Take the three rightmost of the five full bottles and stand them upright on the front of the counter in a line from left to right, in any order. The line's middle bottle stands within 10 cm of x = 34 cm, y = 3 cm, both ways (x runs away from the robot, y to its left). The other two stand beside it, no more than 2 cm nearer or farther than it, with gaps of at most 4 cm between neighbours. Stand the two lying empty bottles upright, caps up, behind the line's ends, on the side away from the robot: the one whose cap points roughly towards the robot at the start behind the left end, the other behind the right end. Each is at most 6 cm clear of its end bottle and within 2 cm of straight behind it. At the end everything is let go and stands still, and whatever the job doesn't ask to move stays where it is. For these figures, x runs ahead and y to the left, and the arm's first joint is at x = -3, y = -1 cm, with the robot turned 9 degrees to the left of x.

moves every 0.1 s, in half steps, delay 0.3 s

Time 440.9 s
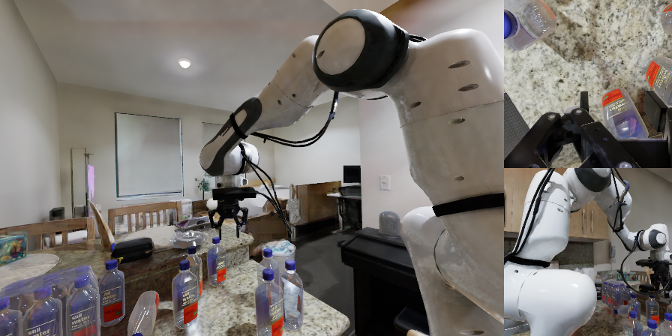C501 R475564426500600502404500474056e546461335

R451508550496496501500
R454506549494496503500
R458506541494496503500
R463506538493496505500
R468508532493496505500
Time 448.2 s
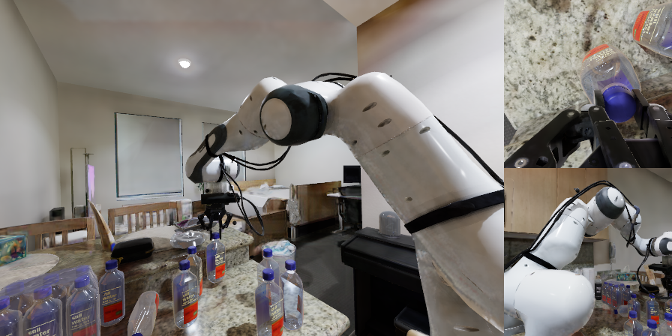C501 R462570441498600499405498470031e530474345

R542482405504506499490
R540480408506506499490
R538478408504506499490
R536476410506506501490
R533476412506506501490
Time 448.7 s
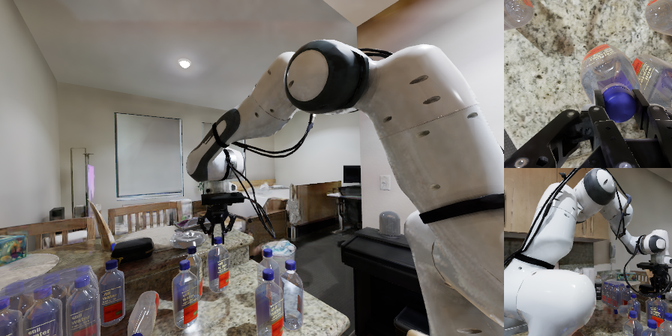C501 R468570422500600498405499469031e540464336

R533478413506506501490
R531478413504506501490
R531478413504506502490
R529478415506506503490
R531478417506506503490
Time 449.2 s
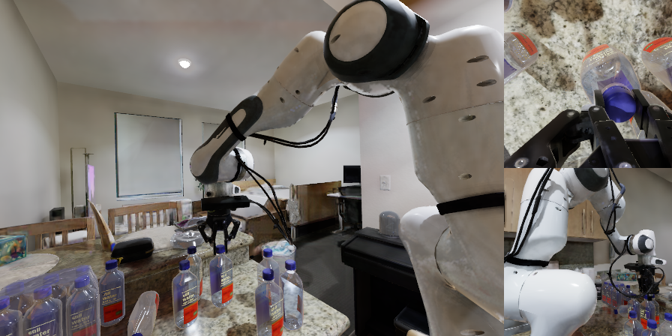C501 R473570404501600498405500469031e553457331

R533478417506506503490
R538478420506506503490
R542478423506506503490
R546478427505506505490
R549478432503506504490
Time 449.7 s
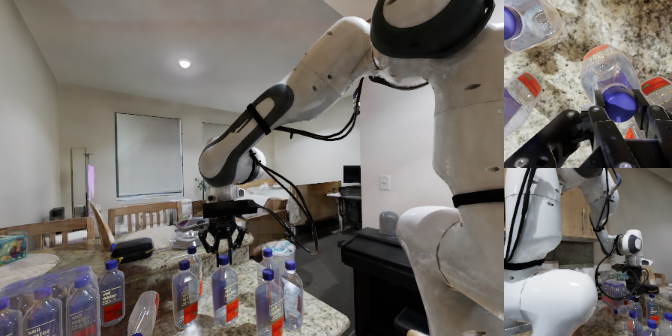C501 R479571387502600498405501469031e568454327

R536478456503506504490
R533484464503506504490
R530490474506508503490
R527496475506508503490
R520494488506508503490
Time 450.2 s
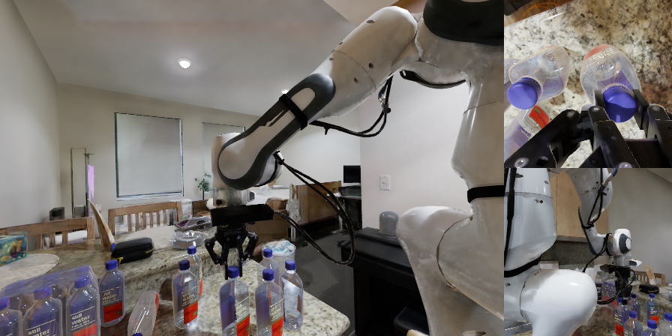C501 R487571372501600497405500468031e581454325

R510498501506508503490
R504502513506508503490
R499504520506508501490
R497506522506508501490e489498495
R495504524506508501490
